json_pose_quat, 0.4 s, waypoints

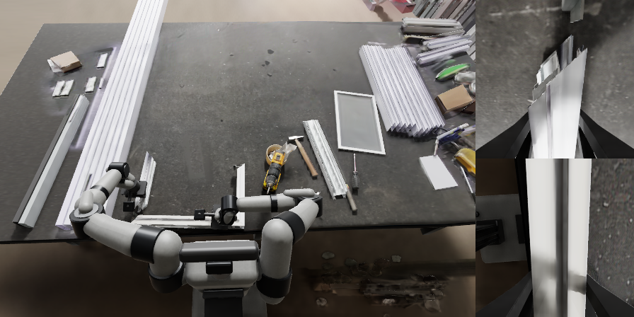R 235 37 55, 7 26 -96, 100 -5 6, 37. L 368 387 64, 0 -2 -100, 6 100 -2, 37. Camera -131 -32 1194, 52 -3 -85, -4 -100 1
{"right": {"position": [0.235, 0.037, 0.055], "rotation": [0.069, -0.715, -0.686, -0.117], "gripper": 0.037}, "left": {"position": [0.368, 0.387, 0.064], "rotation": [0.002, -0.029, -1.000, 0.008], "gripper": 0.037}}

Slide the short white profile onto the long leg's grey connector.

{"right": {"position": [0.238, 0.038, 0.055], "rotation": [0.066, -0.715, -0.686, -0.121], "gripper": 0.000}, "left": {"position": [0.351, 0.394, 0.066], "rotation": [0.003, -0.031, -1.000, -0.001], "gripper": 0.000}}
